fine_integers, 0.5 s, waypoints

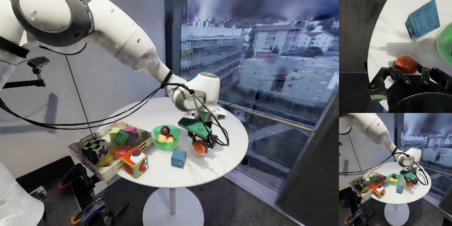R 644 -219 36, 0 0 -100, -1 100 0, 70. Camera 181 -491 502, 61 63 -47, 71 -70 -1
64407,-21853,3596,-89,31398,31,7046

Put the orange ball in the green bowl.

61098,-17570,14219,-2491,31329,77,3027
